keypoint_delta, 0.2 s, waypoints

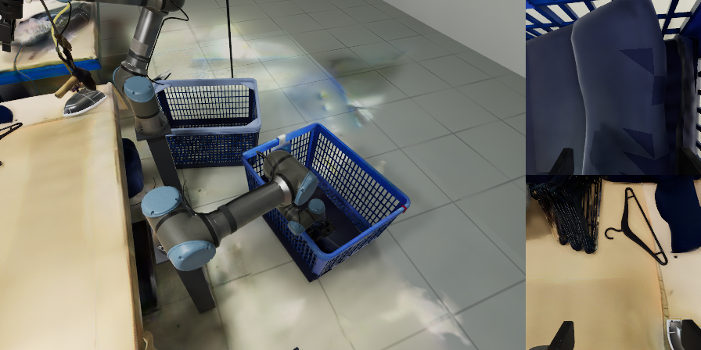R -891 485 1001, -46 87 -18, -39 -1 92, 88. L 340 1394 761, 22 98 2, -82 20 -53, 88. Camera 911, 2 76 65, 100 -2 0

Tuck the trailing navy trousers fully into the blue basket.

R500500500502500496498500504 L499505498500501502500500501
